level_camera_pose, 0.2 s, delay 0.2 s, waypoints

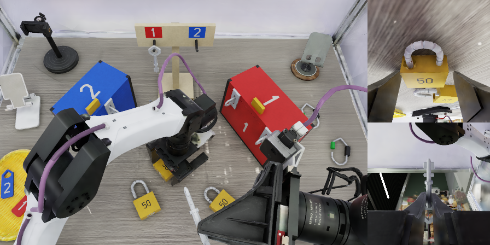R 39 345 51, -97 1 23, 1 100 0, 7. L -35 704 245, -6 100 -6, 66 -1 -75, 79. Camera 720, 2 88 48, 100 -2 0
R510586263403501523501600500007 L491676311494600494566499425079

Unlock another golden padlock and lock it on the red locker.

R510586263402501522500600499000 L491676311495600494567499426039
